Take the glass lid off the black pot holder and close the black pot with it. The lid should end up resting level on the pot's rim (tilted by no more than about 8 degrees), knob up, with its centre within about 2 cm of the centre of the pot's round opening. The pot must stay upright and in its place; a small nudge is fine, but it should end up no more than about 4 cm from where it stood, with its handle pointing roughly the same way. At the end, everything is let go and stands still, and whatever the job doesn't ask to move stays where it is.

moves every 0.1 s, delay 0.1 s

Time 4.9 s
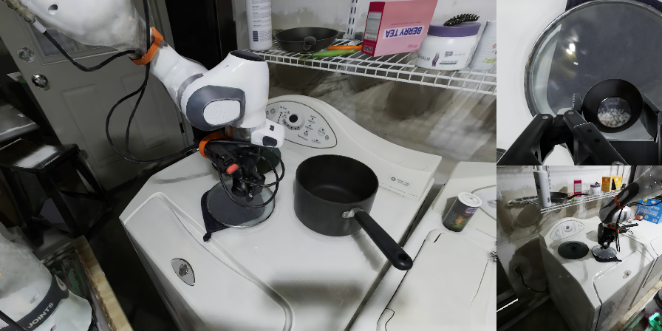C535 R489615380490599503442491581055e413482325

R500498500
R500498500
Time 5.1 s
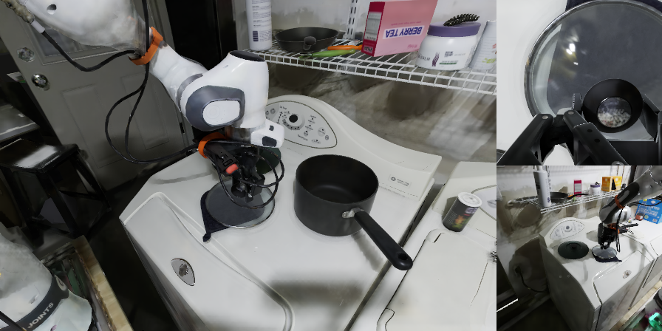C535 R489615380490599503442491581055e413482325

R501489500
R501480500
R503463500499500499490
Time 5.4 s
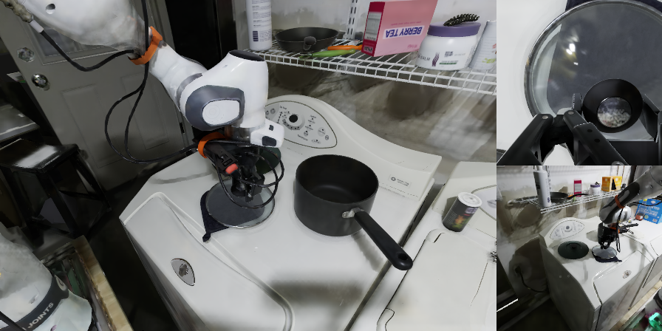C535 R489614380490599504442491581055e413482325

R503448498499500499490
R505433497498500498490
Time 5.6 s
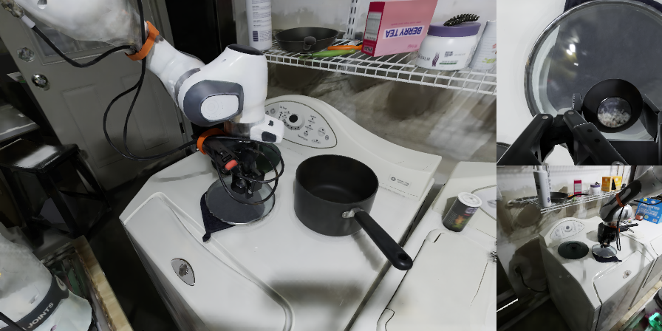C535 R489611380491599505442491581055e411481323

R507423496497501497490
R515420494496501497490
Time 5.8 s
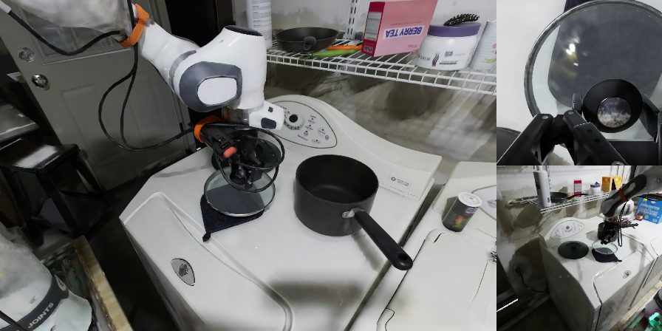C535 R490602380492599505441491580055e407479319

R523421492495502497490
R534438489495502497490
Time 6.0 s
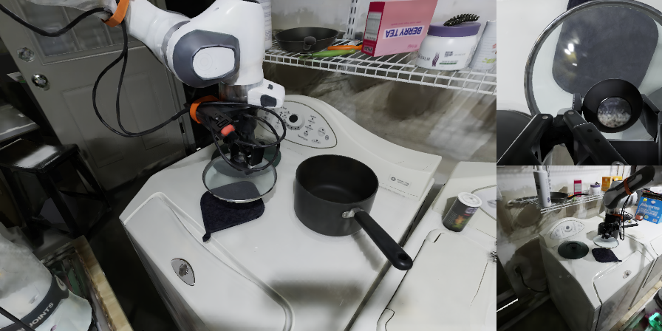C535 R491590380493600506441492580055e403478315

R542454488495502498490
R547468487495502498490
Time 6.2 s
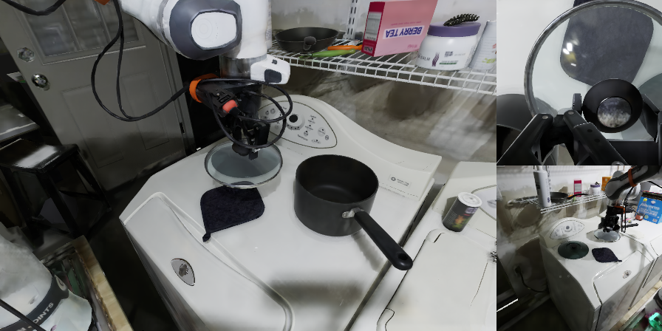C535 R494580379496600506441493580055e401478313

R552481487495501499490
R556490487494500499490
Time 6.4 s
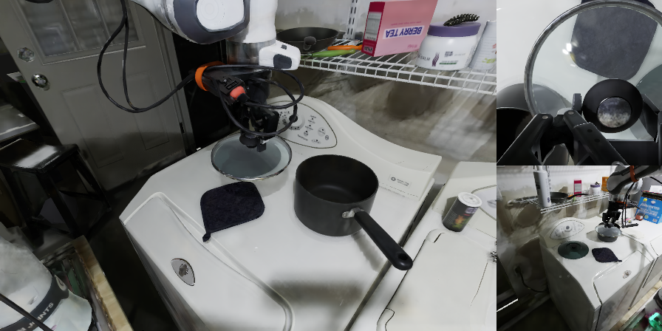C535 R500575377497600506442494581055e402478313

R560495488494500500490
R547499492494500500490
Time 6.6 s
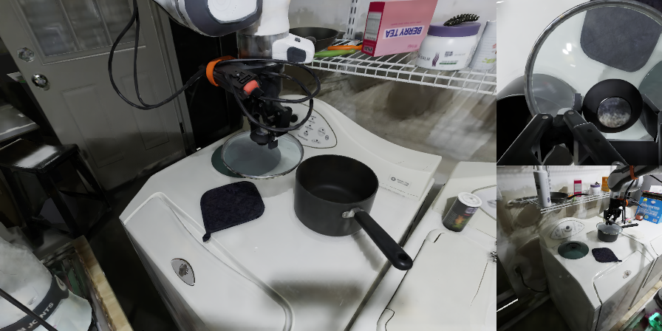C535 R506573375499600506442494581055e404478315

R548501493494500500490
R549501493494499500490
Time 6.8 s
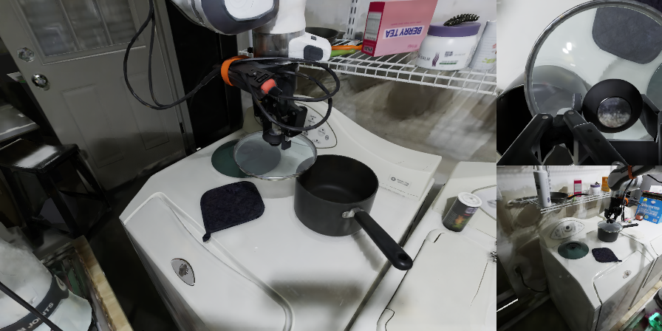C535 R513573373500600505442496582055e409480318

R555500491495499500490
R545500492495500500490
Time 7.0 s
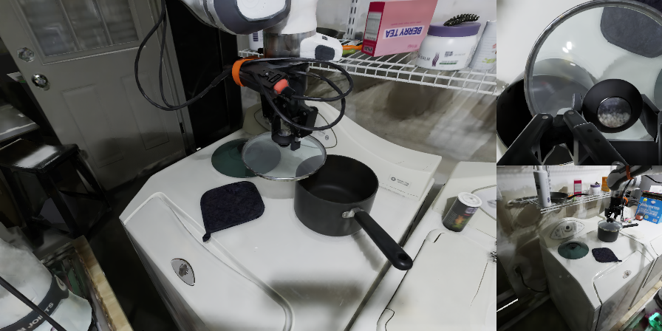C535 R519573372501600504442497581055e412481320

R547502492496500501490
R546504494496500502490
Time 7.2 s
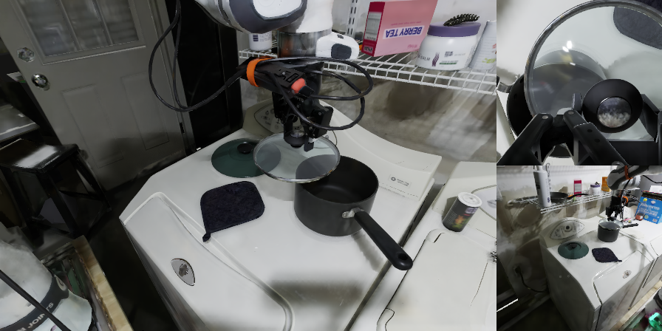C535 R525573370502600503442498581055e416482322

R547504495497500502490
R544504497497500502490
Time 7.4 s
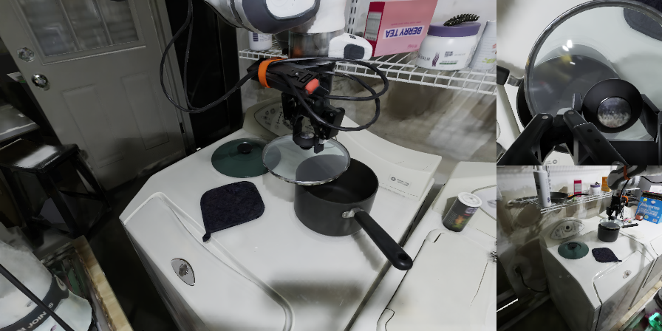C535 R530573369502600502442499581055e419483323

R539505498497500502490
R534505500498500502490
